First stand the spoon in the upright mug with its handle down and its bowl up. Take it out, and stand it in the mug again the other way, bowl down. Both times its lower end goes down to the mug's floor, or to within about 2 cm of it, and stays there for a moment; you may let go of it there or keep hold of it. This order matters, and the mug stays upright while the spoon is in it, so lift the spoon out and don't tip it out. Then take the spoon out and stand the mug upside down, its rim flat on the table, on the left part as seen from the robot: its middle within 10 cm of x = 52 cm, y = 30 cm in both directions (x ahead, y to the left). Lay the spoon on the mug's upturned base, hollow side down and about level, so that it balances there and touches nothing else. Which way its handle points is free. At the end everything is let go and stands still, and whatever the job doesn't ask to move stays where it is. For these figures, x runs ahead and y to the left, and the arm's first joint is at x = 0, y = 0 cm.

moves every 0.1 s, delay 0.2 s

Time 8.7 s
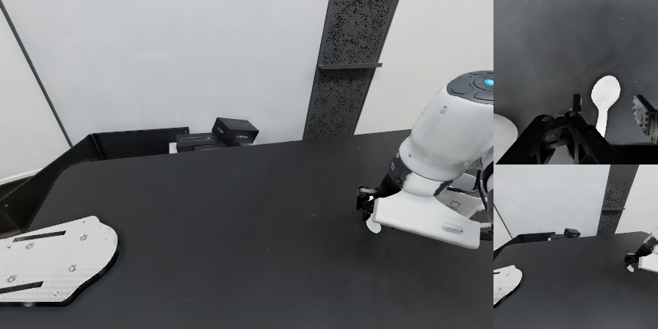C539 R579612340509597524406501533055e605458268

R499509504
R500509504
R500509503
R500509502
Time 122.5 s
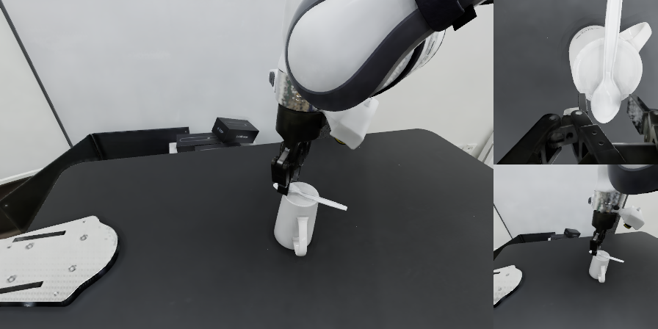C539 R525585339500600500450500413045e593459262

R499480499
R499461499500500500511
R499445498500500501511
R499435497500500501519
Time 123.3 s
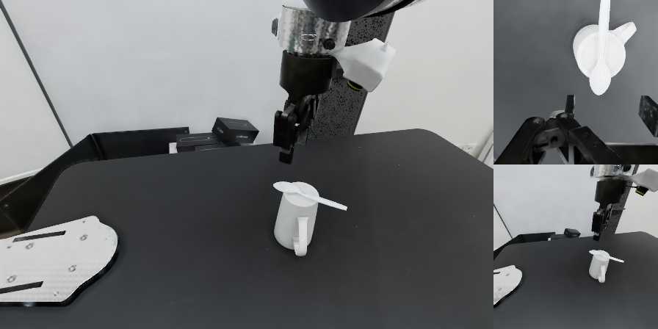C539 R525560340501600501450501413067e598452256

R498505496
R497506497
R496506497
R497506497
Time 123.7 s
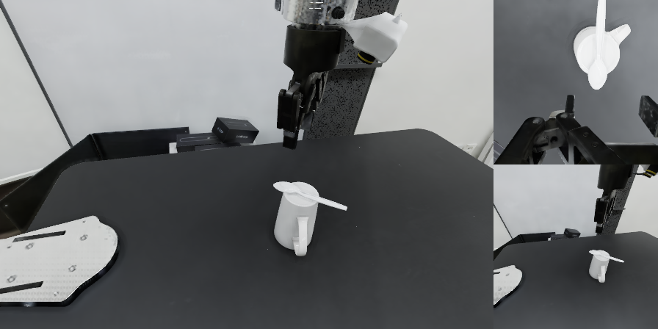C539 R525558339501600500450501414066e599450255

R498504499
R498503500
hold
R499500501
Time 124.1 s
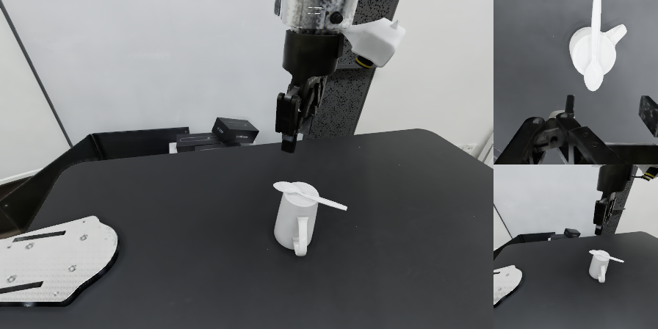C539 R525560339501600499450499414066e599451255

R499499502
R499499502
R499499502
hold
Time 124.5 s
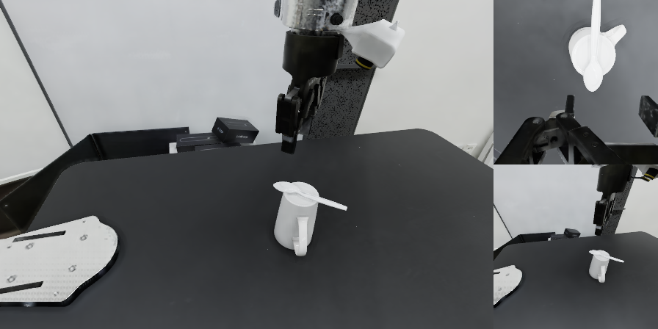C539 R524560339500600499450499413066e599451255

hold
hold
hold
hold
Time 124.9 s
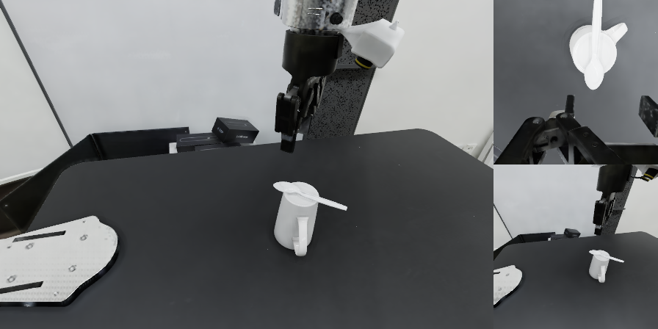C539 R524560339500600499450499413066e599451255

hold
hold
hold
hold
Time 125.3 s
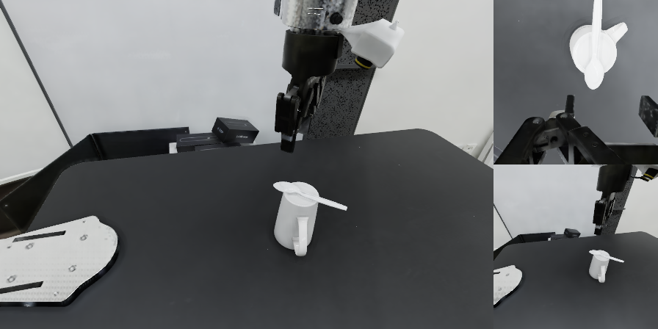C539 R524560339500600499450499413066e599451255

hold
hold
hold
hold
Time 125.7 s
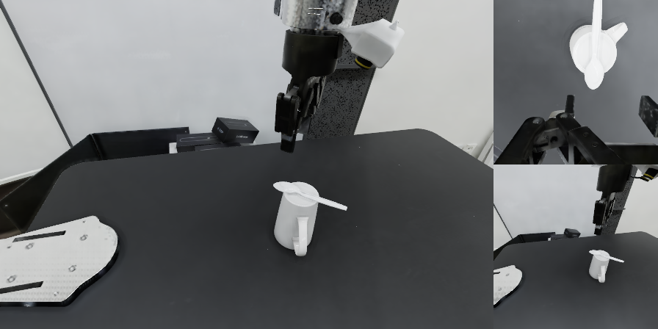C539 R524560339500600499450499413066e599451255

hold
hold
hold
hold
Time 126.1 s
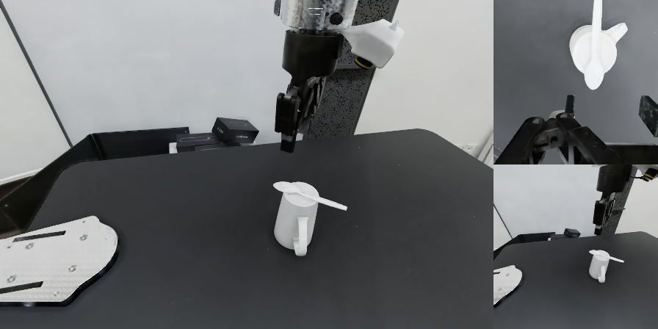C539 R524560339500600499450499413066e599451255

done
